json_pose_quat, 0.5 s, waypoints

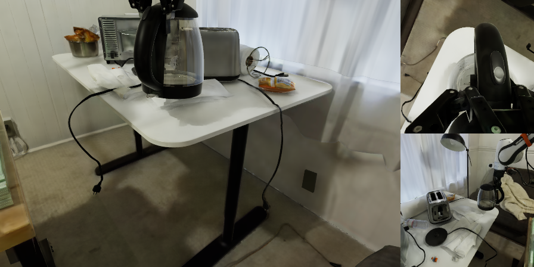R 392 -172 226, 1 -1 -100, -49 87 -1, 38. Camera 117 -645 273, 57 67 -47, 77 -63 3
{"arm": {"position": [0.392, -0.172, 0.226], "rotation": [0.004, -0.251, 0.968, -0.004], "gripper": 0.038}}

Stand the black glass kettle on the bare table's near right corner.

{"arm": {"position": [0.397, -0.217, 0.188], "rotation": [0.012, -0.245, 0.969, -0.017], "gripper": 0.000}}
